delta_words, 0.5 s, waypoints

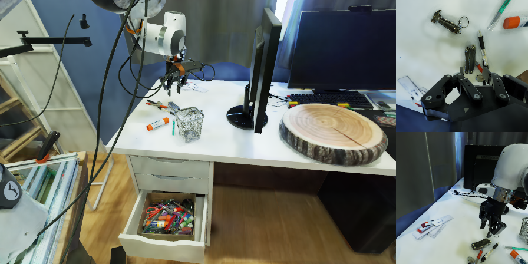R -118 408 907, -10 99 14, -84 0 -54, 48. Camera 500, 0 58 82, 100 0 0

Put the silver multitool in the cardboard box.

R right 3 down 67 near 1 ccw 4 open 7
